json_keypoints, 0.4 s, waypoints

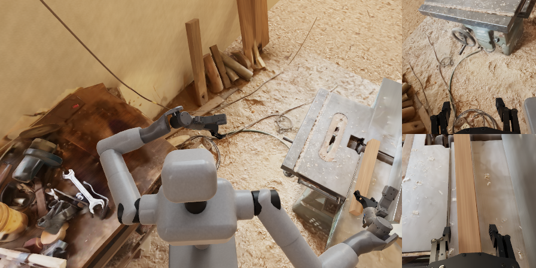R 70 -791 66, 64 -44 -63, -57 -82 -1, 60. L 394 -135 228, 19 -75 -63, -95 1 -30, 72. Camera -184 -20 1183, 50 -1 -87, -5 -100 -2
{"right": {"points": [-6.9, -738.6, 141.6, 92.9, -758.4, 66.3, 46.7, -824.2, 65.2]}, "left": {"points": [371.2, -45.2, 303.6, 350.3, -134.9, 213.9, 438.1, -135.7, 241.4]}}

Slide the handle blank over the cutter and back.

{"right": {"points": [-8.0, -737.5, 117.8, 95.0, -749.4, 41.8, 43.7, -826.1, 40.3]}, "left": {"points": [371.3, -45.3, 303.6, 350.2, -135.0, 213.9, 438.4, -135.8, 241.5]}}
